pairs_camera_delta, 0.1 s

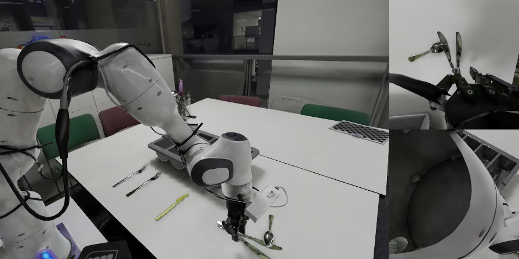R 143 338 660, 11 94 32, -71 30 -64, 35. Camera 639, -6 -91 -42

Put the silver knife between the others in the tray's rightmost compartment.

position x=+12 y=+13 z=+11 rotation rx=+1.3 ry=+0.5 rz=-1.1 grip=-1
